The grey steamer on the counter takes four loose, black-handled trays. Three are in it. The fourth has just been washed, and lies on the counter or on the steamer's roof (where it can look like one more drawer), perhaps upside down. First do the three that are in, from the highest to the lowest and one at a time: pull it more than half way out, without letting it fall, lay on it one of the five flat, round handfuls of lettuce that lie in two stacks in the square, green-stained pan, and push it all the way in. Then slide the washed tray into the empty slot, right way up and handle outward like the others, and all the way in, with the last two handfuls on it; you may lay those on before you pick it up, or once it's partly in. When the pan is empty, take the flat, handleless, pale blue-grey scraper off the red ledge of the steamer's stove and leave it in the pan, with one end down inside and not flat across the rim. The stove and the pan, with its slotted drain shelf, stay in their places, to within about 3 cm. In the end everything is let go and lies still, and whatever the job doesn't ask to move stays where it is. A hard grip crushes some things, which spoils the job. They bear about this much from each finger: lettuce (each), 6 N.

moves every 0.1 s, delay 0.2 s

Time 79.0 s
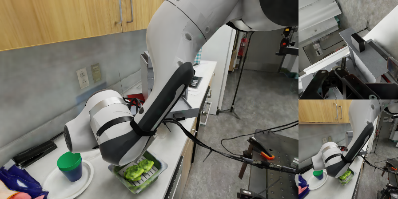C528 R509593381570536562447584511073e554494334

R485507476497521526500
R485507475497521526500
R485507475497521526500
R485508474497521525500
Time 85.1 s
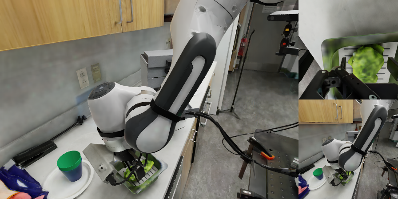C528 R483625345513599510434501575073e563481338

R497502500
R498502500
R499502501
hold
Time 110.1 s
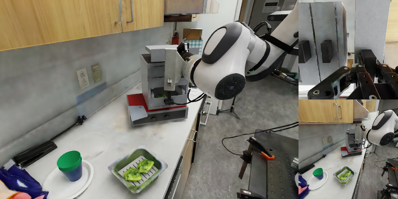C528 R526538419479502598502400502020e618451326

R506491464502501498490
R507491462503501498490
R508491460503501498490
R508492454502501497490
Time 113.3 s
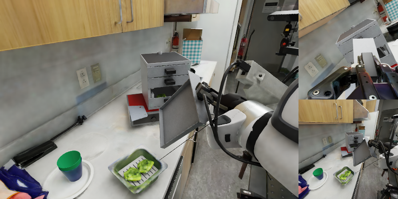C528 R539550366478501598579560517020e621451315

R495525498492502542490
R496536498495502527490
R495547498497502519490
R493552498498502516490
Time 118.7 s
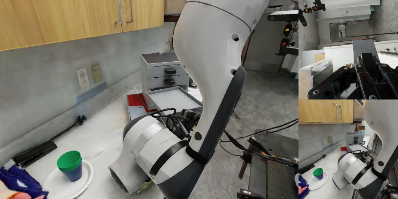C528 R543582373571499570494600507020e559484325

R499514505496509496490
R500512504496508496490
R500511505496507497490
R500511504496507497490
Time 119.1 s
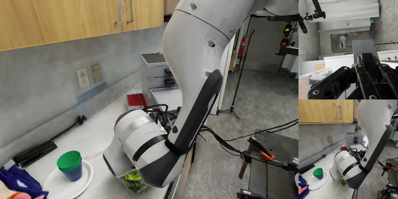C528 R542583377577499563495600507020e556488328

R501511502496506497490
R502511500496506497490
R502511499496505497490
R502511498496505496490
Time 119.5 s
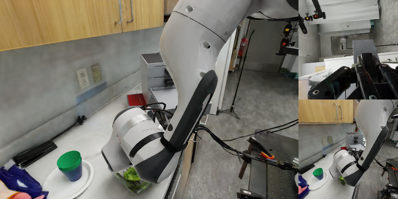C528 R541583379579500562495600508020e556489329

R502511498496505496490
R502510499496504497490
R501508500498503498490
R500504500
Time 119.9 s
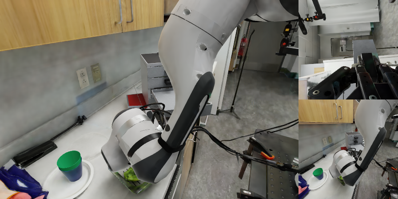C528 R541584378580499560497600506020e555491330

hold
R499498498
R500497498
R500497498
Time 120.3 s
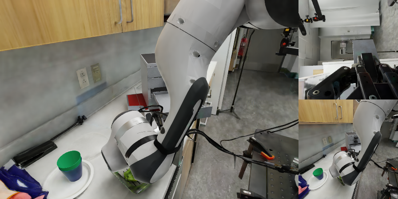C528 R541586379582498558499600505020e554493331

R501498499
R501498500
R502498500
R502498501
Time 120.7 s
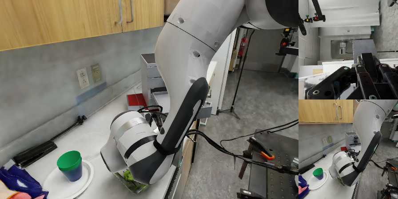C528 R541586378582499558499600504020e554493331

R502498501
R501497504
R501497506
R501498509
R501498510
R501499509
R500500507
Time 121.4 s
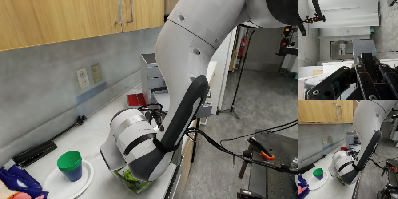C528 R541585379582499557498600505020e554493331

R499500506
R499500505
R498500505
R498500505
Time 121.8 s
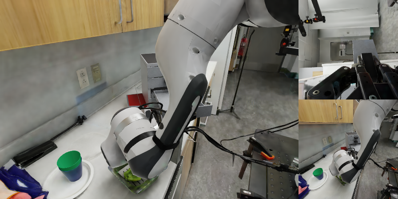C528 R542585380583499556498600505020e554492332

R498500505
R498500505
R499500504
R500501503
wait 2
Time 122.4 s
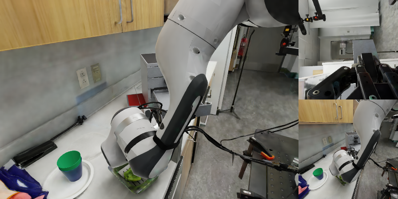C528 R541585381582499557498600505020e554492332

hold
hold
hold
hold
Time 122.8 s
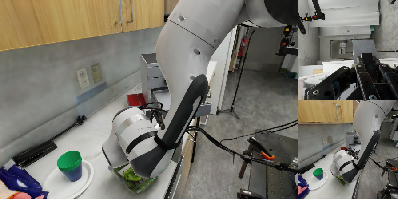C528 R541585381582499558498600504020e554492332

R499499501
R499500503
R499500504
R499501505
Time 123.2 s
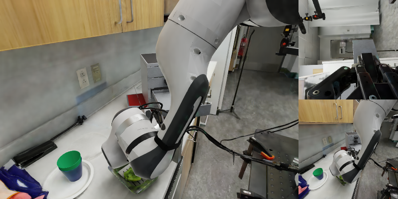C528 R541585381581499558498600505020e554492332

R499501506
R498501508
R498502509
R497503511
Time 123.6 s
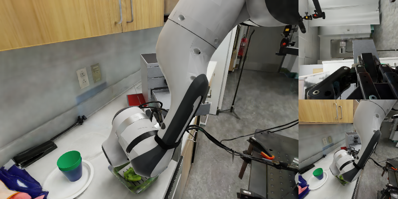C528 R541585382581499558498600505020e554492332

R496504513
R495504516
R494505520
R493506524
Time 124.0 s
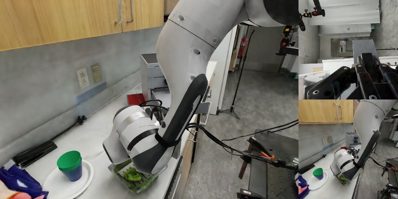C528 R541585385581499559498600505020e554492332

R492506527
R492506527
R492506524
R493507518
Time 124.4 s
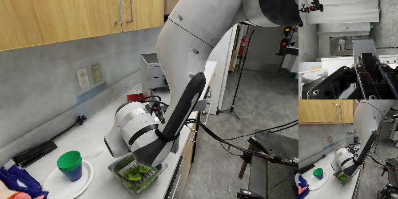C528 R540585391580500560498600503020e555492334

R493507514
R493508512
R493508513
R493507513
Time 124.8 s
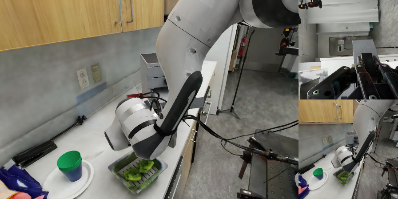C528 R539585396580500559498600503020e555493336

R493507514
R494507513
R495507510
R496507507
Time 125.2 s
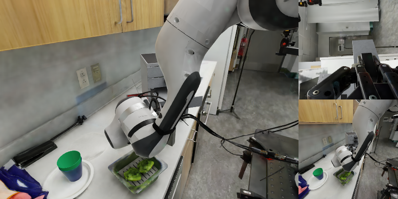C528 R538585399580500560498600503020e554494336

R496507505
R496507504
R496507504
R498505502
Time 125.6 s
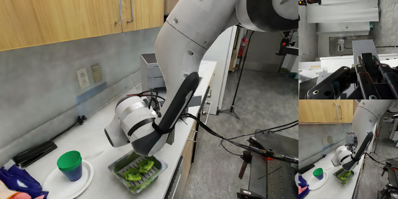C528 R537585401580500559498600503020e554495337

R499504500
R500503498
R500501497
R500501497
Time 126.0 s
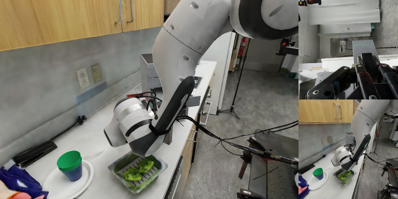C528 R537586402581498558498600505020e553498338

R501501497
R501500497
R502500498
R502500498
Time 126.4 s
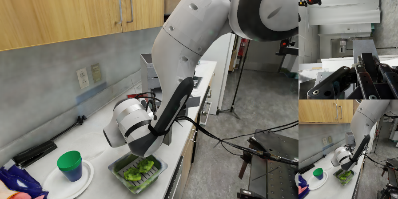C528 R536587401581498558498600505020e553498338

R502500499
R502500499
R502500499
R502500499
R502500499
R502500499
R502500499
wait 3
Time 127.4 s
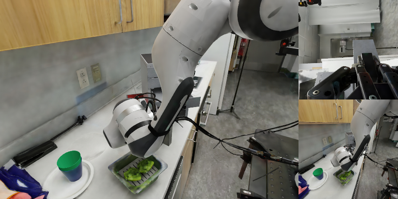C528 R536587401581498558498600505020e553498338

hold
hold
hold
hold
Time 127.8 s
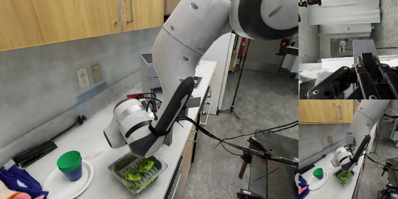C528 R537587401581498558499600505020e553498338

hold
R499500501499500501540
R499500501499500501540
R488499490500502504540
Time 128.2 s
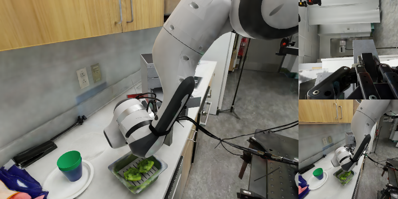C528 R537587401581499558498600505020e553497338

R477498480501504507540
R467499470501505509530
R461501468503508514517
R461503469505511517500
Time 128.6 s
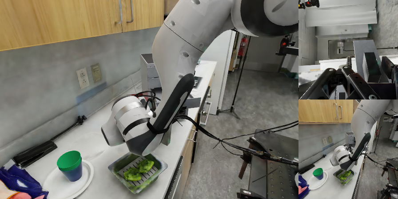C528 R535586399582503557494600504062e553497338

R463506474506514519500
R466509478506515519500
R468512480505516520500
R469515481505516520500
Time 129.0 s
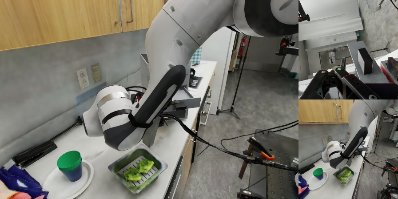C528 R525586390585518549475597507073e553497336

R470518482505515520500
R469520482505515521500
R471521482504515521500
R472520481504515522500
